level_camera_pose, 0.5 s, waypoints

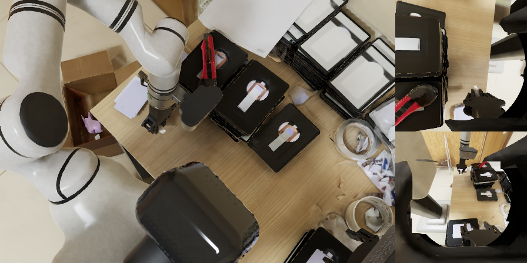R 262 808 36, -33 88 32, 70 0 72, 61. L -90 936 316, -12 99 -10, -64 -16 -76, 18. Camera 1011, 0 95 31, 100 0 0
R566702259467588532570500572061 L477734329488599490436484424018

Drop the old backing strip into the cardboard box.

R566702259467588532570500572062 L437736356480598509442495418015
